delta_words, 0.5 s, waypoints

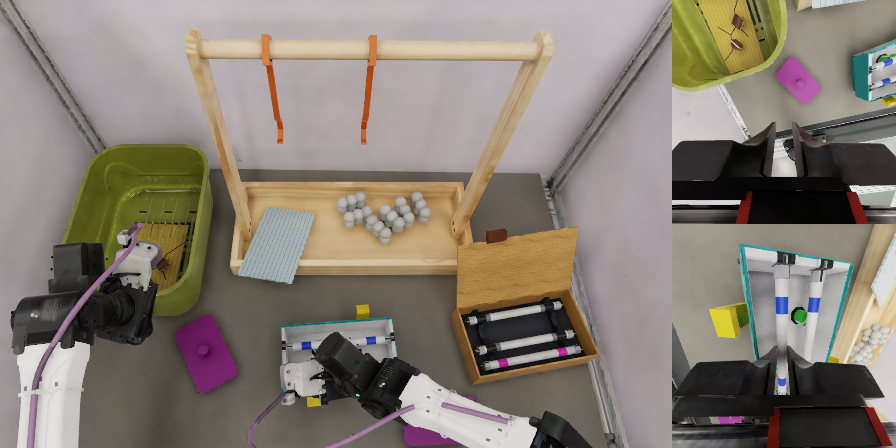R 14 958 229, -43 85 31, -7 -37 92, 15. L -330 799 263, 10 91 41, 97 0 -26, 26. Camera 1050, 1 86 50, 100 -1 0

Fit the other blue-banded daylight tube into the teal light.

R down 1 away 1 tipaway 1 cw 1 tipright 1 open 11 L tipaway 0
